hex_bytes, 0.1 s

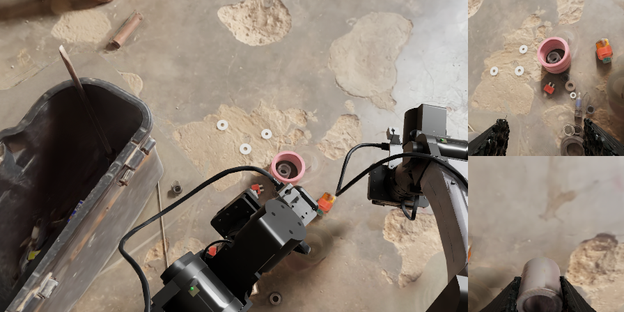R 288 794 182, 0 100 1, 99 0 -16, 27. L 45 641 127, 26 76 59, 68 29 -68, 53. Camera 877, 0 95 32, 100 0 0

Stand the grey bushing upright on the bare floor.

8318168158047F7816D157F48438687F68007D16DD
